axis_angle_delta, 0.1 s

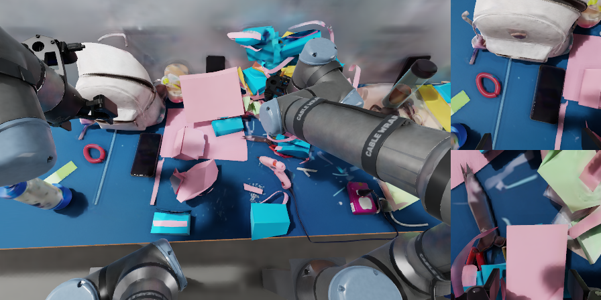R 501 -232 56, 0 1 -100, 88 -47 0, 70. L 370 285 283, 26 4 -97, 15 -99 0, 88. Camera 69 5 743, 44 -4 -90, -4 -100 3

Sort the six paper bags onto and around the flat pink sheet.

right position: 0.0 0.0 0.0; rotation: -0.16 0.41 0.90 0.2; gripper: 5.5
left position: 0.0 0.0 0.0; rotation: -0.59 0.67 0.45 0.1; gripper: 8.8
